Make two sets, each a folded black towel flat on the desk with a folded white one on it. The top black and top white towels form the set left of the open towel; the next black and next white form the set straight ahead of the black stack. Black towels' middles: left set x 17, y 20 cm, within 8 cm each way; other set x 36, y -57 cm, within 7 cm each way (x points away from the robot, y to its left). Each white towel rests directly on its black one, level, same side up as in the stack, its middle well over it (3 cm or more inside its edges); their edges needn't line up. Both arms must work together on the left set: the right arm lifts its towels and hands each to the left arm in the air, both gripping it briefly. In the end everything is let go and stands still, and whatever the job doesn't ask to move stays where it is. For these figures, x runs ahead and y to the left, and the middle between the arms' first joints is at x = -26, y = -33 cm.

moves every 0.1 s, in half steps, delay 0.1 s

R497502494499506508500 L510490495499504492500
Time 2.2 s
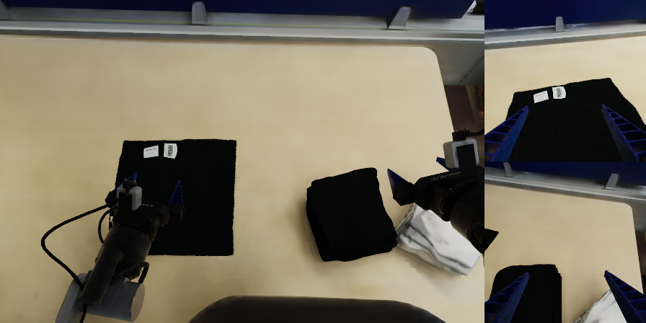C565 R582664321482559579597499523104e606633204 L448694327518528594598500481103e425654197

R495504486497512514500 L517478488500506482500
R490508477496516522492 L527468484500510474495
R488510473494520527492 L534462479499512468495
R487512471494520529486 L534460481497514468494
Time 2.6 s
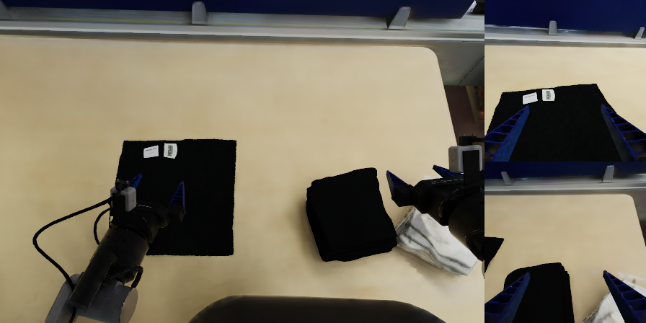C565 R581665318482559579598512514099e603636201 L452689324527525593596485476100e418651197

R488510473494520529490 L534464481495514468500
R489512471494522529484 L535464483495514468494
R487512471494522529488 L537466483495514468500
R487514469492522529483 L537468483493516468494
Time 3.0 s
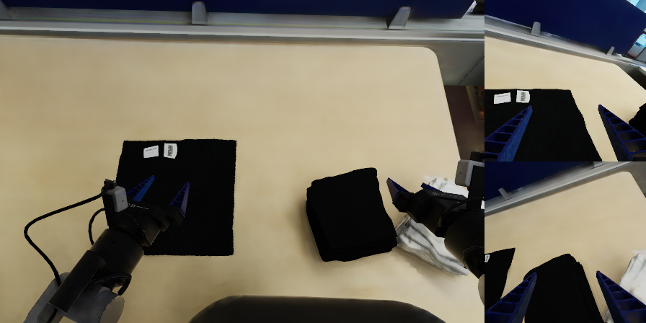C565 R578667312482558579594534497079e597640195 L459682320542520589586461468093e405644200

R487512469494520527488 L537470485491516469500
R487514469494520527484 L535470485491516471495
R487516469492522529489 L535474485489516471500
R487518469492522529484 L535478487488516473495
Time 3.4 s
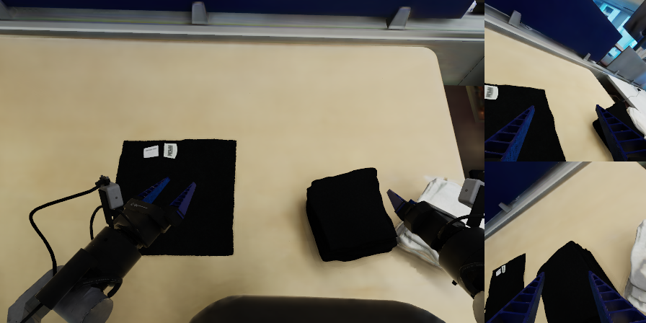C565 R575670306482558579583552481058e589644189 L466675317555514582570439463087e393636209

R487518467494520529488 L535478487488518473500
R485518465494520529483 L533480487488518473494
R487520465492522529488 L531484489486518473500
R485520467492522529484 L533484489484518473495
